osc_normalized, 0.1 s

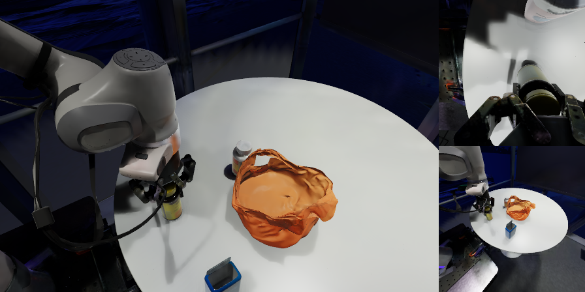R 374 -26 64, 0 -2 -100, 100 0 0, 51. Camera 268 -398 617, 37 58 -72, 84 -54 0

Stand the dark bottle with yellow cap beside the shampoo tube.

[0.000, 0.000, 0.000, 0.000, 0.000, 0.000, 0.76]
